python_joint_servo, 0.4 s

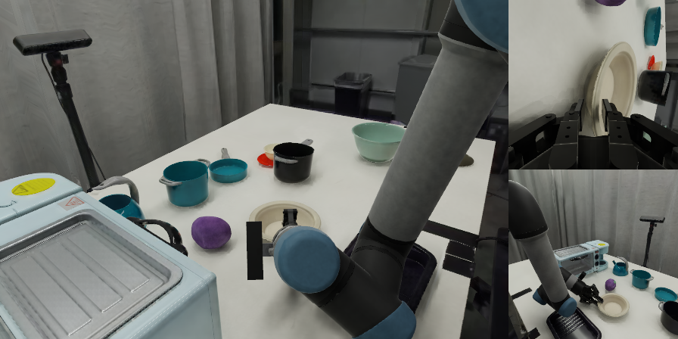R joints -177 -44 122 -201 -137 -42, 564 -19 35, 41 -71 -58, 29 -50 82, 22. Camera 334 492 491, 45 -76 -46, -87 -50 -3
arm.servo_j([-3.095, -0.776, 2.130, -3.503, -2.386, -0.734])
arm.gripper.move(0.022)

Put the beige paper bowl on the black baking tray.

arm.servo_j([-3.108, -0.752, 2.116, -3.524, -2.379, -0.750])
arm.gripper.move(0.011)
